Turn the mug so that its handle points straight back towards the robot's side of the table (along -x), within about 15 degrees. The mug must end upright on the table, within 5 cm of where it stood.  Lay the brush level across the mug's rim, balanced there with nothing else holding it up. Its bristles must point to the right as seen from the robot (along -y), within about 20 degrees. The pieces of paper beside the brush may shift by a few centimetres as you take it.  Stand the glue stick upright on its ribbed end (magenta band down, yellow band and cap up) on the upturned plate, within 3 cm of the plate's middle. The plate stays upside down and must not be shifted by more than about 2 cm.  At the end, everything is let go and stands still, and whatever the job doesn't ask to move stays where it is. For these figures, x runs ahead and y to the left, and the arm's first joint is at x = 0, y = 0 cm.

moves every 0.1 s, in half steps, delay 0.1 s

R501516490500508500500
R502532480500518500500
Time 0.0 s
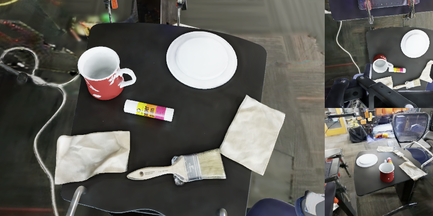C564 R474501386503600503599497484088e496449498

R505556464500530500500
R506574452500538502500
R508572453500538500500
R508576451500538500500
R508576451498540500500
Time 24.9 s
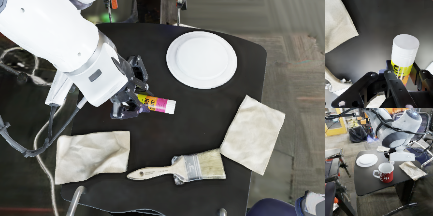C564 R494629316544590503522486597029e437496401

R515466531488480545490
R520460546487478555490
R521456556487478561490
R519454560484478563490
R517452562483478561490
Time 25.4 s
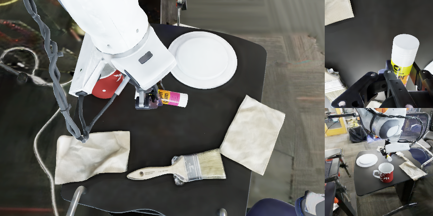C564 R502626320518598501509497600029e451484396

R515452562483478559490
R515452562481478557490
R517456562481478555490
R518460564481478555490
R518464564483478555490
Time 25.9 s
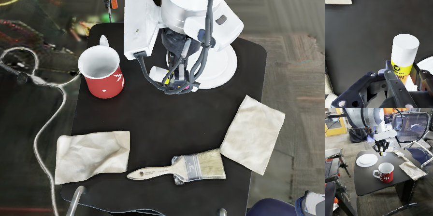C564 R509622329485599492492507599029e475469393

R519464562483478555490
R519466560481478553490
R519468558481478553490
R519472558481478553490
R519474554481476551490
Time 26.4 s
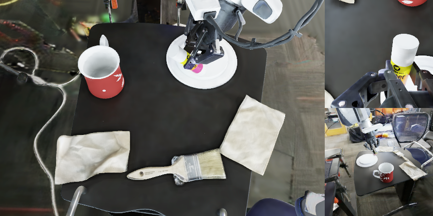C564 R516619339455587480474509596029e494464394

R523478552479474550490
R526482550479474550490
R528492549482474549490
R532502549482474549490
R532514545482474547490
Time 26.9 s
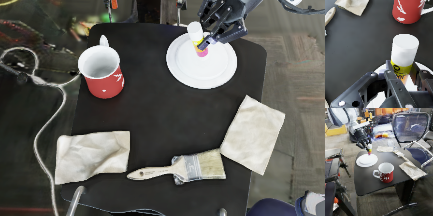C564 R523614350434566464456506590029e512467395

R531522537484476545490
R522526520487482533490
R515534509488486527490
R506536501490488521490
R500530496491490515490
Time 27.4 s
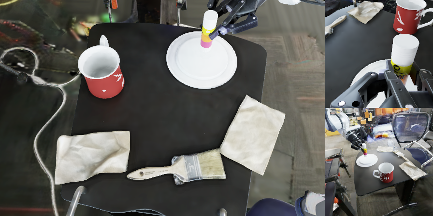C564 R528616356426548452445500584029e526476394

R499530494493494509490
R499528492494496503490
R497528492494496501490
R497526492494496499490
R496526496494496499490
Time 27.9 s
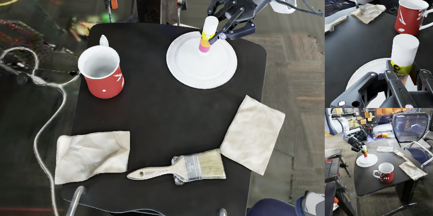C564 R528621356425543450444497583029e530482392

R498526496494496499490
R500520496494496499490
R500516496494498499490
R500514498
R498514498
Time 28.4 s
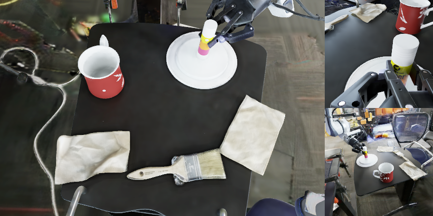C564 R528622356425542450444498582029e531484392

R498514500
R498514500
R498514500
R498514502
R498514502
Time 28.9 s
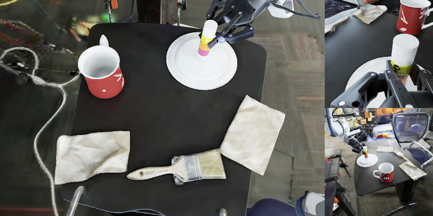C564 R528622355425541448443500582029e531485391

R498514502
R498514502
R498514502
R498514502502498496535
R498514502502498496535
R498514502502498496535
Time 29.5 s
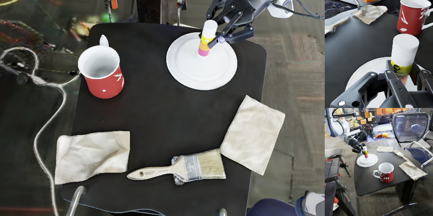C564 R528623355425541448443500582038e532485391

R500510504502500496526
R500504502502500498518
R502498498502500498509
R500496498
R500496498
